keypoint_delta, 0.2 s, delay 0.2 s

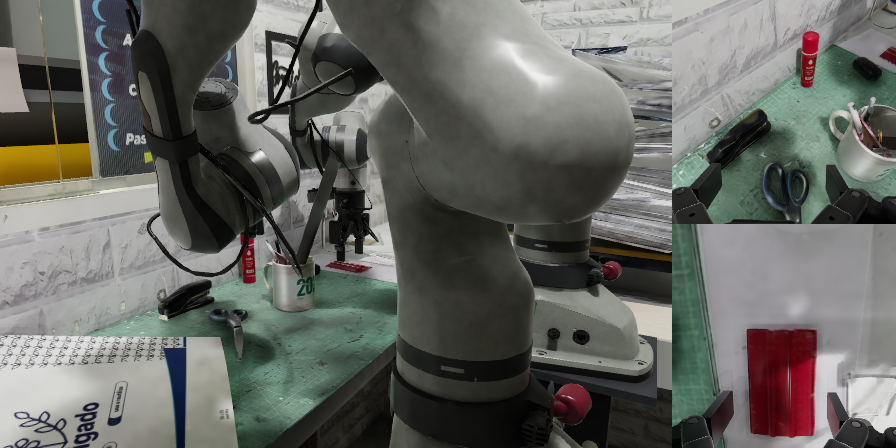R 35 341 1270, 1 100 0, 58 0 81, 77. L -203 218 887, -14 70 70, 98 0 19, 87. Camera 372, 0 20 98, 100 0 0

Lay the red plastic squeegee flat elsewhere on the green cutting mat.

R499524501498501497503501504 L500500500504500501496500499
